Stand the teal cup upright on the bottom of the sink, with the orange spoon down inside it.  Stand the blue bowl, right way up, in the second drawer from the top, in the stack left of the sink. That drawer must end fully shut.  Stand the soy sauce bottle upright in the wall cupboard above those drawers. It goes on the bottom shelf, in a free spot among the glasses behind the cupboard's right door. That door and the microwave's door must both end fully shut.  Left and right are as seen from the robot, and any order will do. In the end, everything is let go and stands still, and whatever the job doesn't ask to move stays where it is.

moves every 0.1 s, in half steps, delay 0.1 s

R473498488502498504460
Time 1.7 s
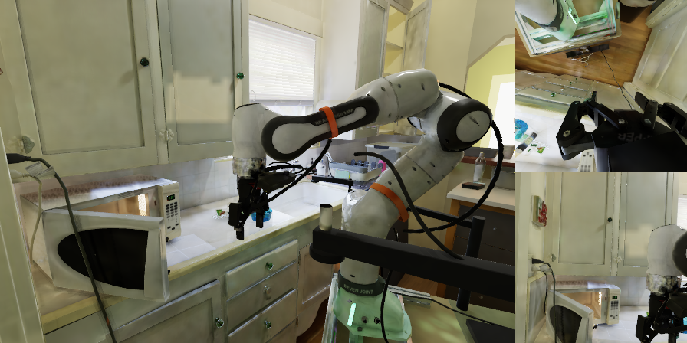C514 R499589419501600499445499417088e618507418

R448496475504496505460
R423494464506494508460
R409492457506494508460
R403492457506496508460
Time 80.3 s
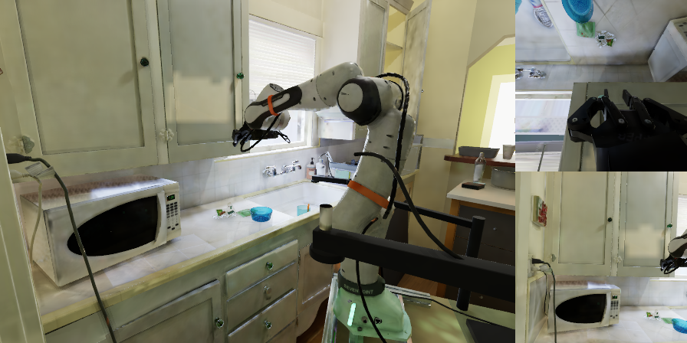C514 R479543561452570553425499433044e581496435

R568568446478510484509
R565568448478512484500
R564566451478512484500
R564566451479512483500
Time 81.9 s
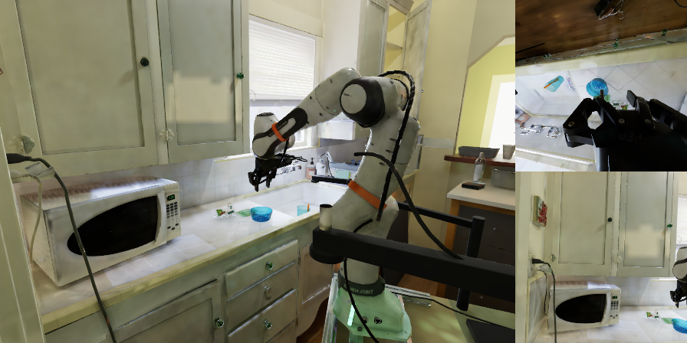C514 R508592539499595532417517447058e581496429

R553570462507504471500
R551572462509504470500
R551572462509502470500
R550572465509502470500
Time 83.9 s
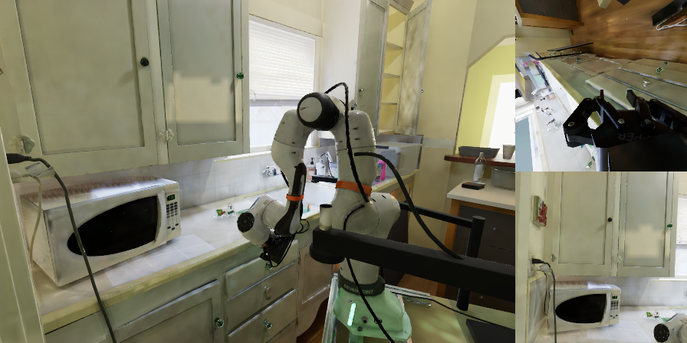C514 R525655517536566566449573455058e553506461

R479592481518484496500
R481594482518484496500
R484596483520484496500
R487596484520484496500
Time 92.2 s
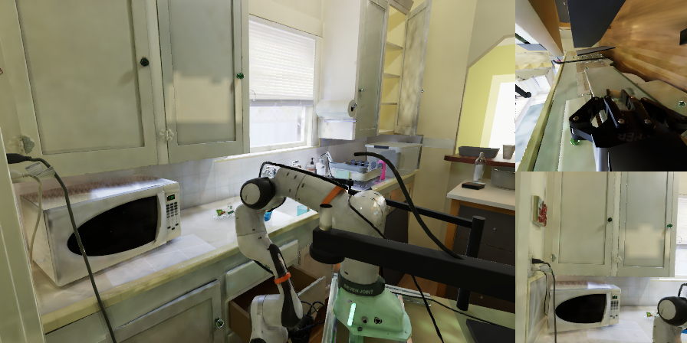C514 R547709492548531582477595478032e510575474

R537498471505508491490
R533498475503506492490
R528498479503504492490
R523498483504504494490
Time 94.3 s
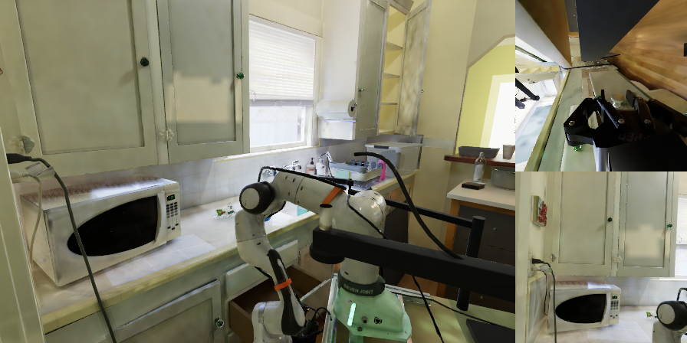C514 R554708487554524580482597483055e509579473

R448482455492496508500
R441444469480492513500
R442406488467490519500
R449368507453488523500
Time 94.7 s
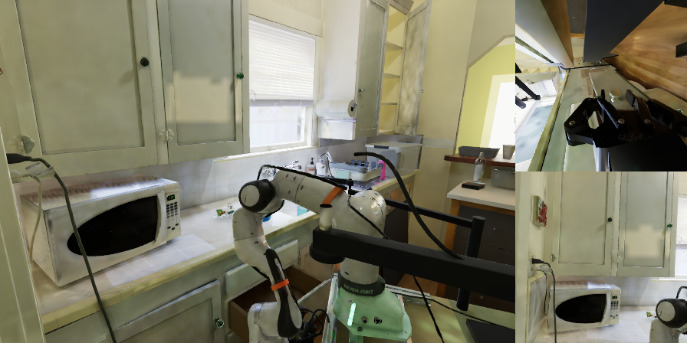C514 R550705480554528580480596480054e509574472

R452344521442488527500
R456332543441488530486
R470368541458488523486
R470364552462486523488
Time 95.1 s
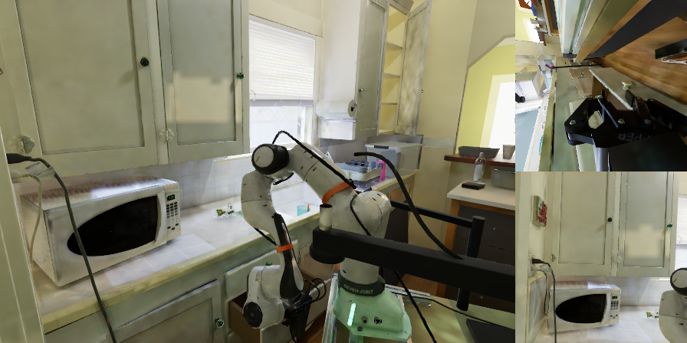C514 R545688481550549571471587460047e521544477

R462368558467486523500
R452362569465486526500
R450354590472490525500
R461382571484490518500
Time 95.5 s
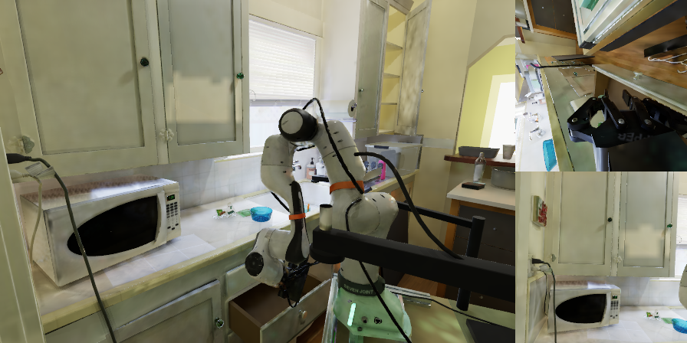C514 R541672489546565560462576447040e542517471

R463382575488490518500
R458386573488492518500
R450378585485494520500
R444368603485494522500
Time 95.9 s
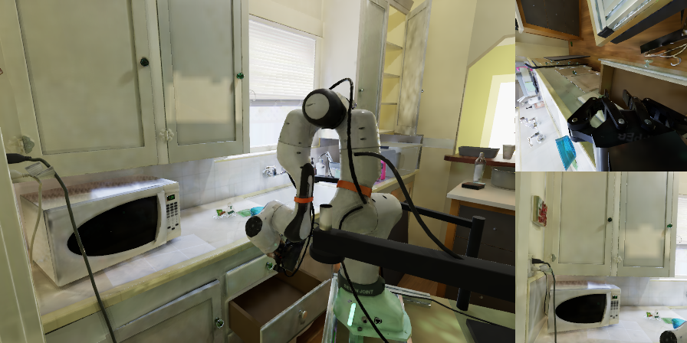C514 R538658500544571555455570444040e557503456

R439364611486494523500
R447396584493490518500
R441406585493488518500
R434412588489488520500
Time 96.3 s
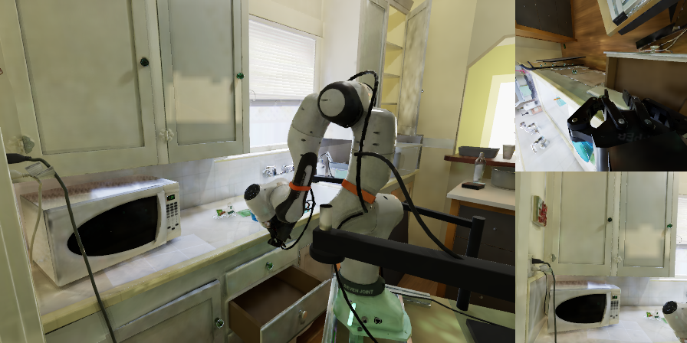C514 R533640515540579546446561442040e567498440

R428418595486490519500
R426422600488488518500
R424434596490486517500
R424446592490486517500
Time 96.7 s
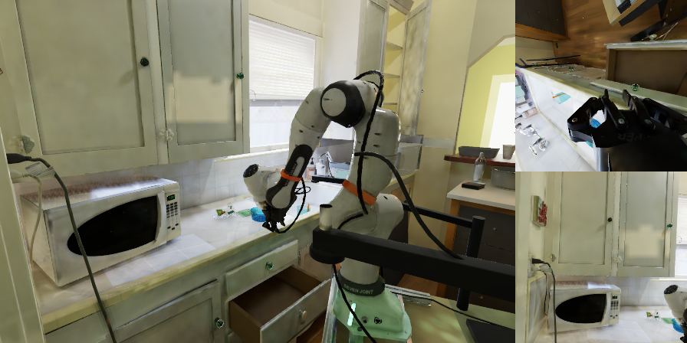C514 R527630526535585540440553440040e569497439

R419458590489486516500
R418464592487486516500
R415470596487486516500
R414472598489486514500
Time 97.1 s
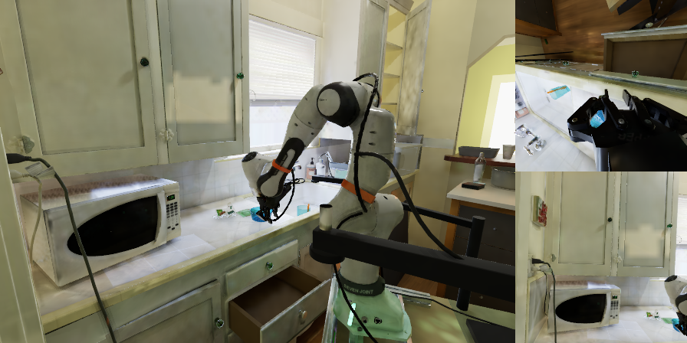C514 R519625536528590534436544437040e568498444

R414474598490486513500
R414476598490486513500
R419476594490486511500
R426476587491486510500
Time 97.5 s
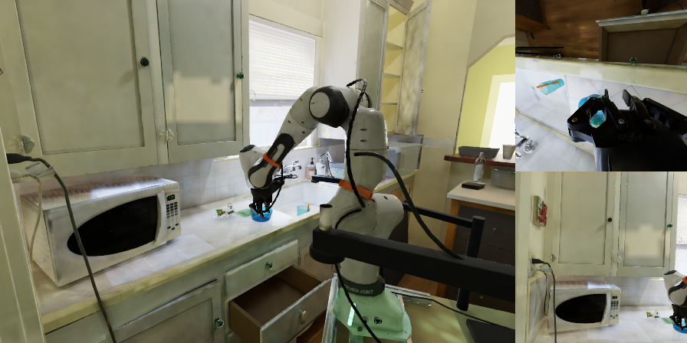C514 R510623547521594527434534433040e565500454

R436476578493486509500
R449478559498486505500
R457478551500488504500
R461476545502488504500
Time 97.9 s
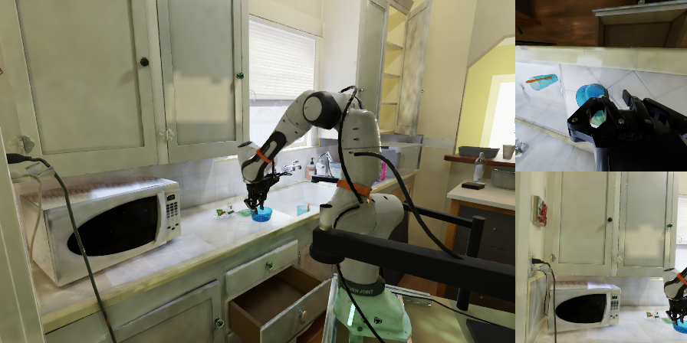C514 R504623554517596522433528431040e563503462

R463474545502488504500
R464474542502488504500
R467474540502488504500
R468476538502486504500
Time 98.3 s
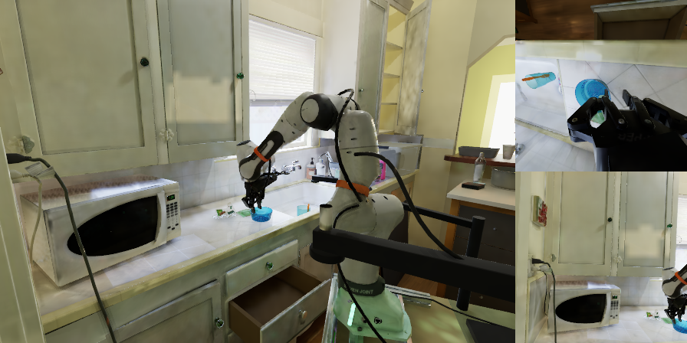C514 R500622558515597520432525431040e562505465

R468476538502486504500
R470476537502488504500
R475476533503488503500
R478476529505488502500
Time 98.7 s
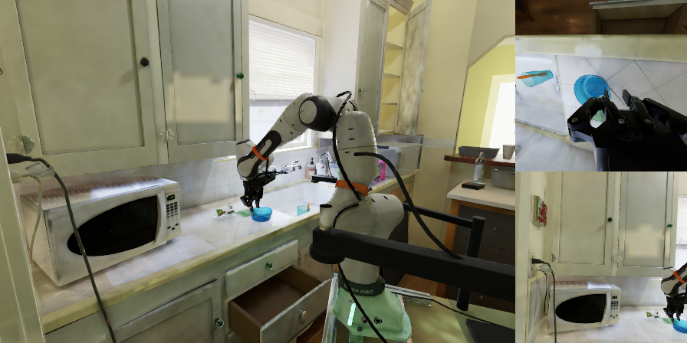C514 R498622560514597518432523430040e561506468

R483476525505488502500
R484476522507488501500
R485476522507488501500
R485476522507488501500
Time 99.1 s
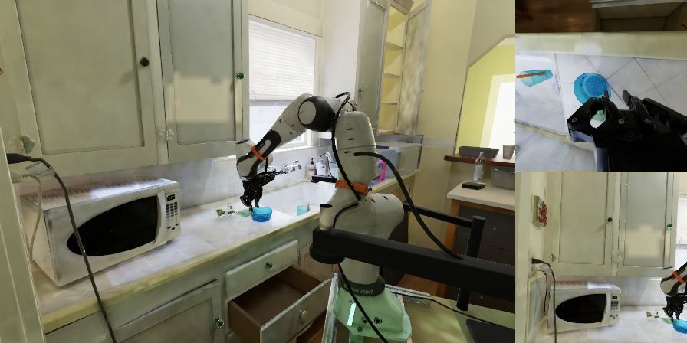C514 R498622561514597518432522430040e560507469

R486478519507490501500
R490486513504492500500
R494492507504496500500
R497498503
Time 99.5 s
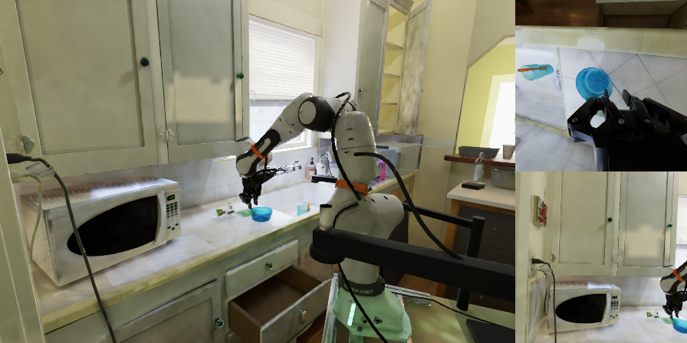C514 R496619563512597520435523428040e560507469

hold
hold
hold
hold
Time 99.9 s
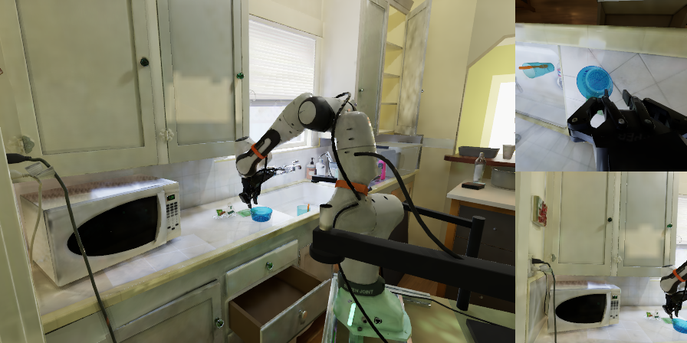C514 R496619564512597521436524427040e560507469

hold
R501502497
R503502497
R505524502
R508540508
R507550512
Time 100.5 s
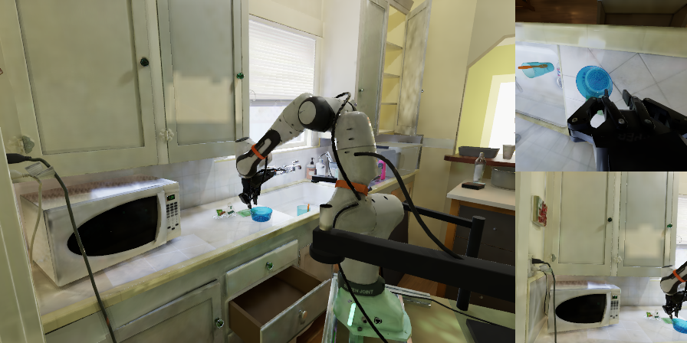C514 R496620564512597522436524427040e560507469

R507542512
R506536513
R506530513
R504526514
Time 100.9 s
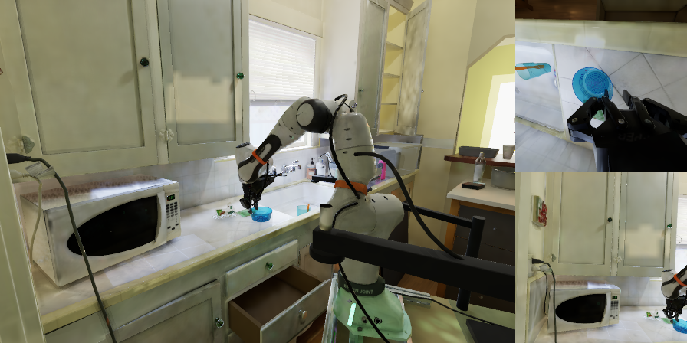C514 R496626564512597521436524427040e560508471

R505524511
R505524511
R505522511
R505522511
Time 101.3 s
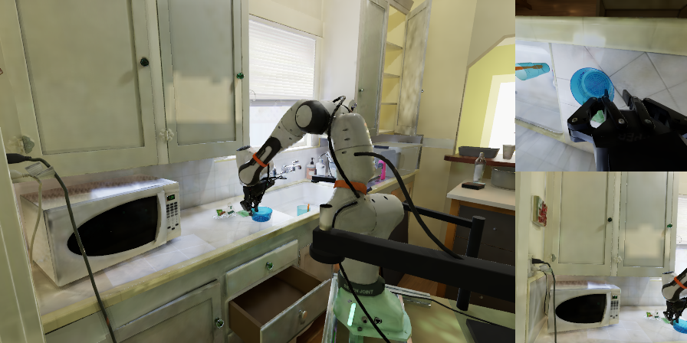C514 R497629565512597521436524427040e559510473

R503520512
R502514510
R501508508
R501504508
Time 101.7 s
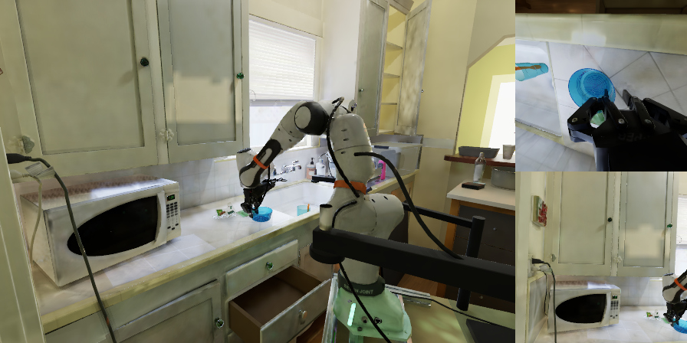C514 R497632566512597521436524427040e559511475

R501500508
R501500506
R498500505
R497500503
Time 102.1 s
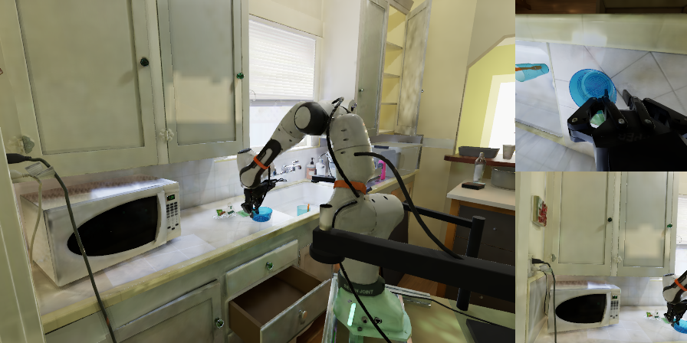C514 R498633566512597521436524427040e559511475

R496500502
hold
hold
hold
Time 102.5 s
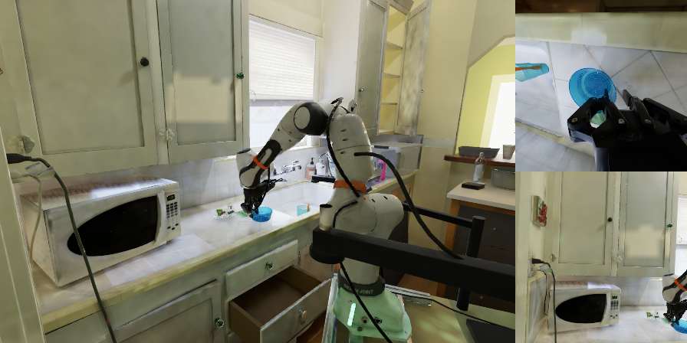C514 R497633567512597522435524428040e558511475

hold
R500500500500498500460
R500500500500498500460
R500500500500498500463
R500500500500500500473
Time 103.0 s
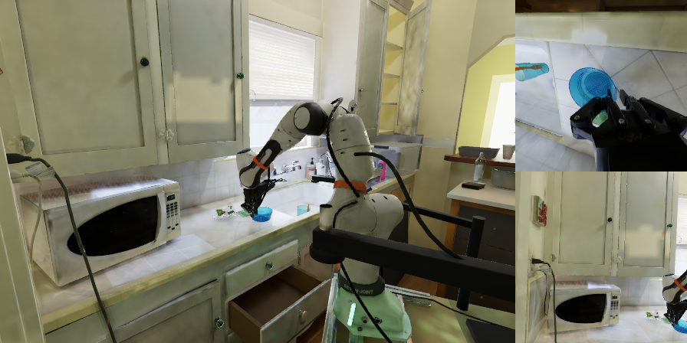C514 R497633567512597522436524427022e558511475

R500500500500500500483
R500500500500500500493
hold
hold
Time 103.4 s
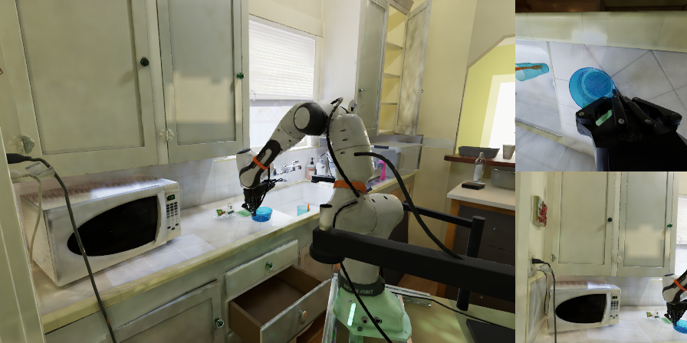C514 R497633567512597522436524427003e558511475

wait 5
R504466489
R507434477501500497497
R520416452505500491497
R533410425509500485497
R546430399513500479497
R555452387517502473497
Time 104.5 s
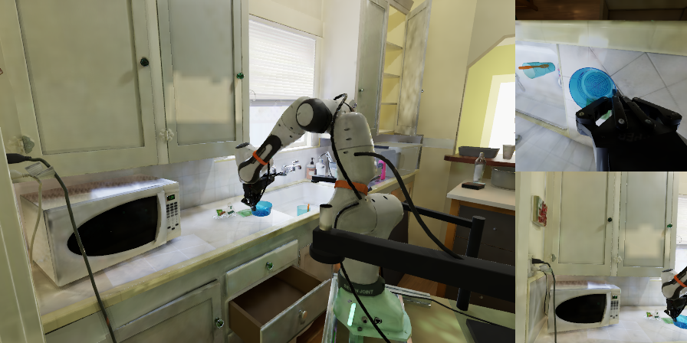C514 R498624564515596525437529428003e560507469

R564470383520502470497
R567478384520502470497
R570478389522504471497
R569476394522504471497
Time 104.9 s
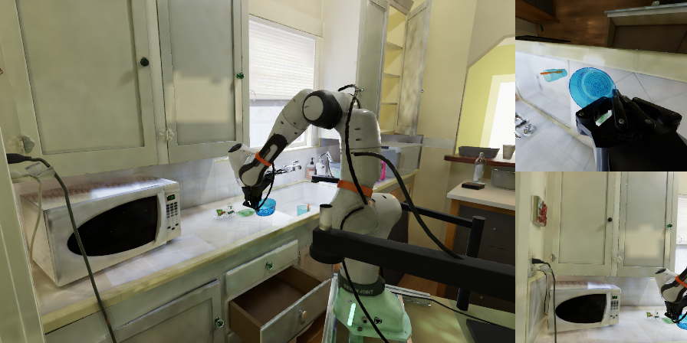C514 R503620550527590534442544431003e561502458

R568476396524504470497
R568474396524502470497
R565480398523502473497
R563486399522500475497
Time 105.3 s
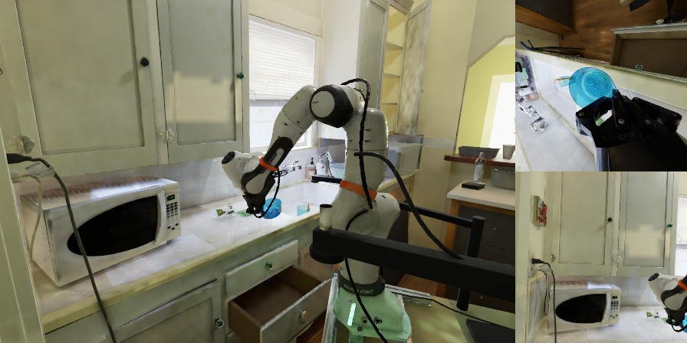C514 R509619536539581543450558436003e563499448

R558498403522500480497
R554506404521498482497
R548520409517496488497
R541530414514494492497
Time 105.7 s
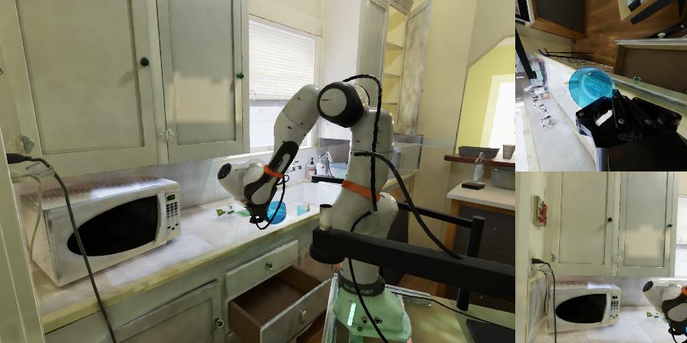C514 R513621523546574550456567441003e565498442

R535540424512492497497
R529548431510490502497
R520558437506490508497
R516566441502490510497
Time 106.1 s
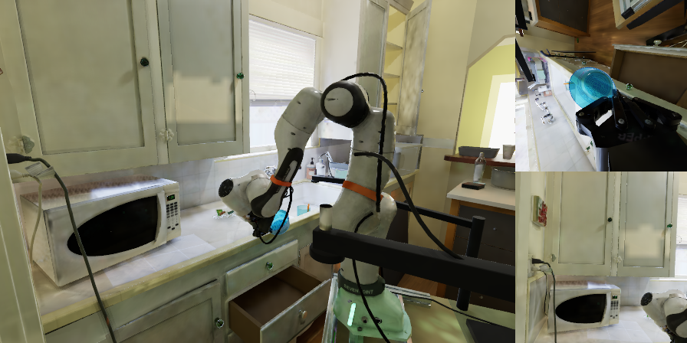C514 R517629510544570556460571442003e564498439

R514572446498492512497
R512580451497492512497
R509588457492494512497
R509592461490496511497
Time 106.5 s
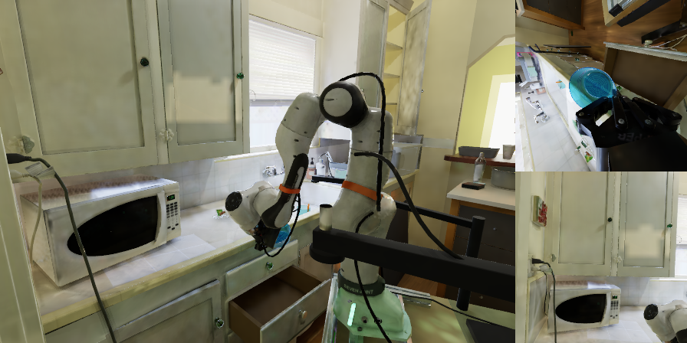C514 R517640503537573558459568440003e563499441

R509596470488500512497
R509600476486502513497
R511602484481504512497
R510604489479506511497
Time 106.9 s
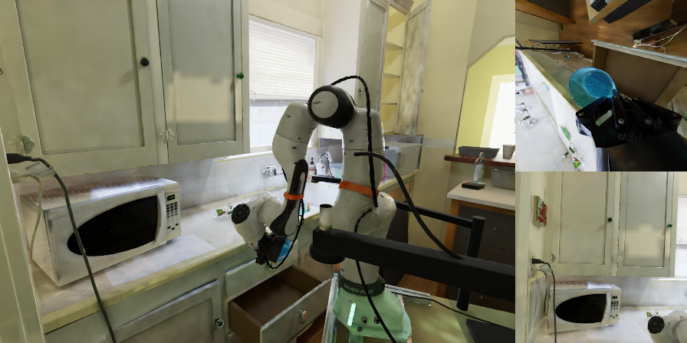C514 R517653498531578555456563435003e557501449

R508604494479506511497
R505606496480506513497
R503606497480506513497
R502608495479508511497
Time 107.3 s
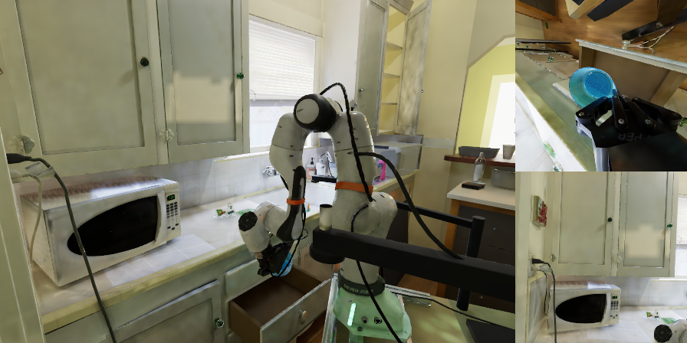C514 R519668496526584547453553430003e551507461

R501608493479508511497
R499608494480506513497
R500608496480506513497
R503608497480506513497
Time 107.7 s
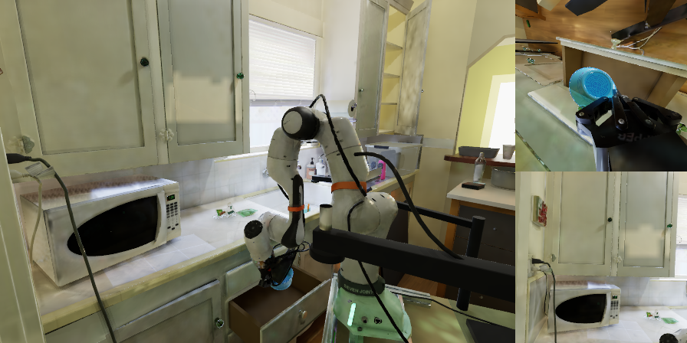C514 R519683495521590538449544426003e545516474

R502602499480506513497
R502590499481506512497
R501576502485506511497
R498550501491504508497
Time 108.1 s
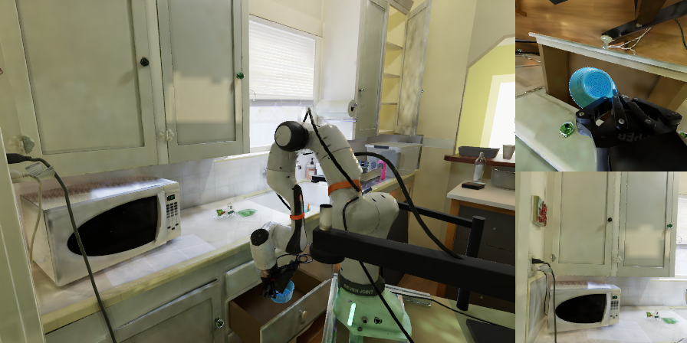C514 R520695495517594531446535423003e542526484

R498540501492504508497
R496532502492504508497
R499528503492504508497
R502524504494504507497
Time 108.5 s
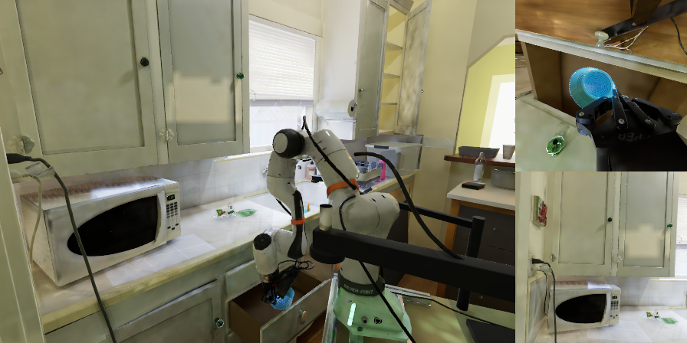C514 R520703495514595527445530422003e541533490

R503522503494504507497
R503520501493504505497
R501518502493504505497
R501518502493504505497
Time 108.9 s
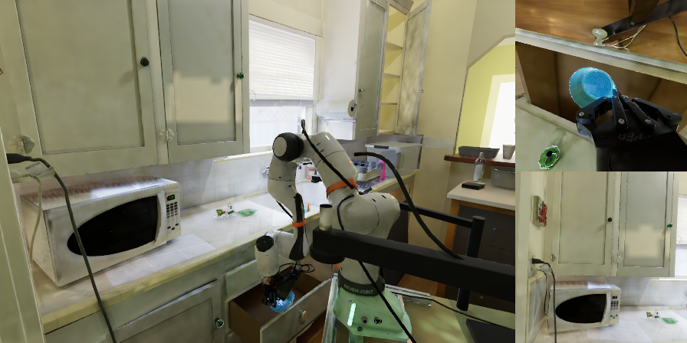C514 R520707495512596525444527422003e542537493

R501512502495504504497
R501506502497504503497
hold
hold
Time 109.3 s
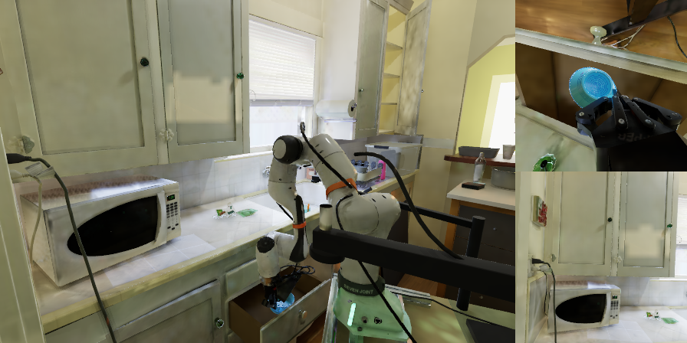C514 R520709496511597523444526422003e542539495

hold
hold
hold
hold
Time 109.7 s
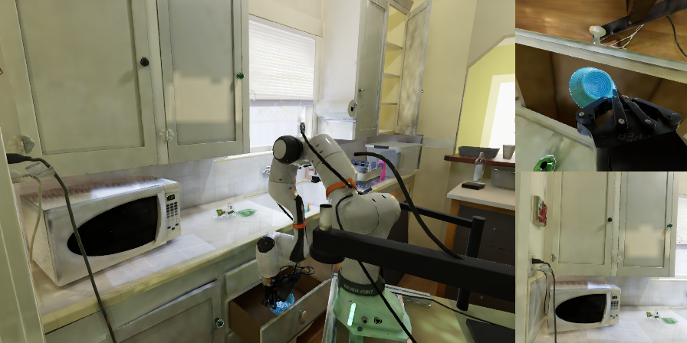C514 R520709496511597523443525422003e542540495

hold
hold
R497496499
R497496499
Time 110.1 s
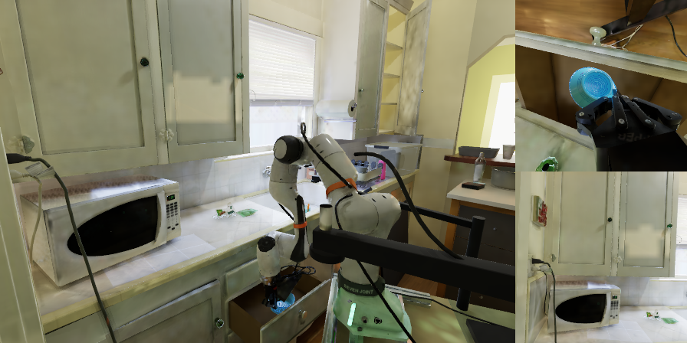C514 R521709496511597522442524422003e543540495

R497496499
hold
hold
hold
